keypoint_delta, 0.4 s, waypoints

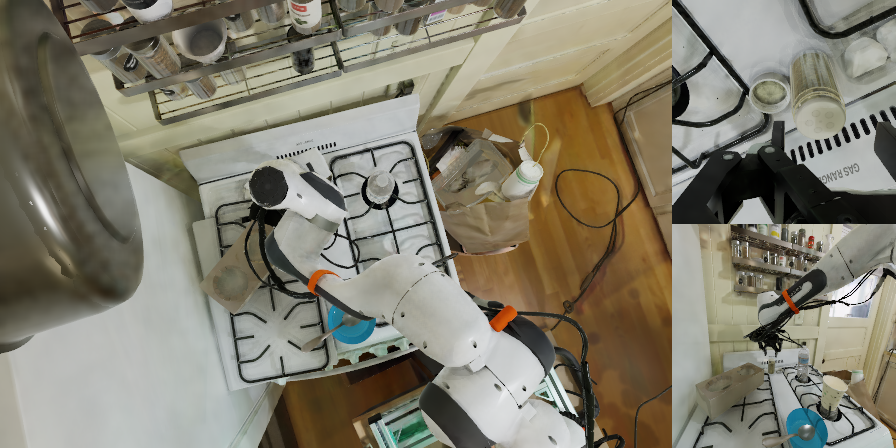R -82 1081 236, 8 96 25, -95 0 31, 61. Camera 1232, 0 99 11, 100 0 0

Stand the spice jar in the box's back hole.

R507547511496500502505500500
